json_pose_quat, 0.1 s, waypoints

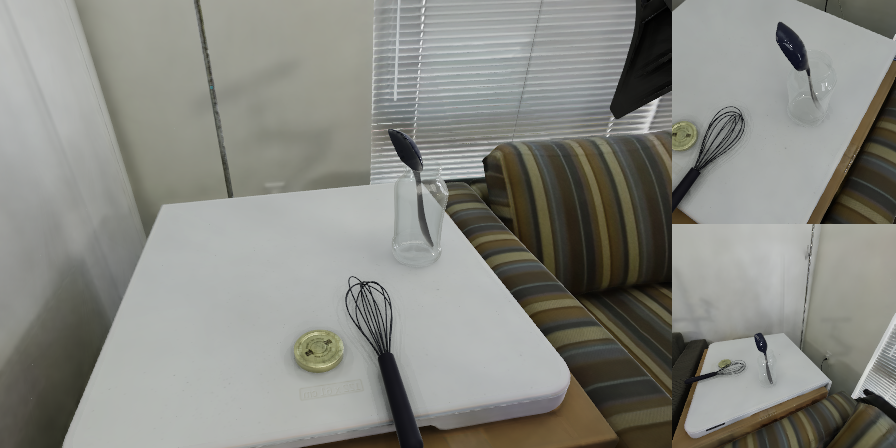R 343 10 326, 72 -1 -69, -3 -100 -2, 49. Camera 244 468 431, 64 -57 -51, -68 -73 -3
{"arm": {"position": [0.343, 0.010, 0.326], "rotation": [0.003, -0.919, 0.015, -0.393], "gripper": 0.049}}

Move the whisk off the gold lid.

{"arm": {"position": [0.364, 0.032, 0.286], "rotation": [0.002, -0.939, 0.063, -0.337], "gripper": 0.047}}
